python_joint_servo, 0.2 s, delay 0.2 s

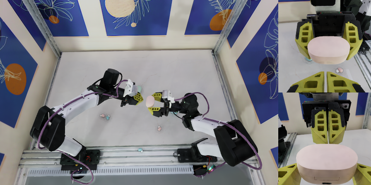R joints 22 72 16 56 -58 2, 215 -65 201, 18 98 0, 98 -18 -2, 58. L joints -33 86 57 -13 59 37, 227 -17 214, -15 -93 -35, -99 15 2, 0. Camera -179 -9 961, 52 0 -86, -2 -100 -1
right.servo_j([0.387, 1.253, 0.276, 0.979, -1.006, 0.032])
right.gripper.move(0.058)
left.servo_j([-0.574, 1.502, 1.000, -0.221, 1.036, 0.647])
left.gripper.move(0.000)

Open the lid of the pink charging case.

right.servo_j([0.387, 1.253, 0.276, 0.979, -1.008, 0.032])
right.gripper.move(0.018)
left.servo_j([-0.595, 1.494, 0.964, -0.096, 1.060, 0.561])
